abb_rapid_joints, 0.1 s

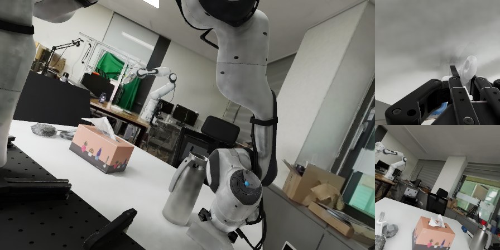R joints -53 54 11 -104 97 149 -140, 532 -374 21, 71 15 -69, -8 99 13, 11. Camera -148 -456 341, 90 43 -4, 41 -82 40
MoveAbsJ [-52.6,53.9,10.9,-104.5,97.1,149.2,-139.9], vmax, fine, tool0;
g_MoveTo 11.0;

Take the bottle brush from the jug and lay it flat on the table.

MoveAbsJ [-52.6,53.4,10.9,-104.9,97.0,149.4,-139.7], vmax, fine, tool0;
g_MoveTo 0.2;
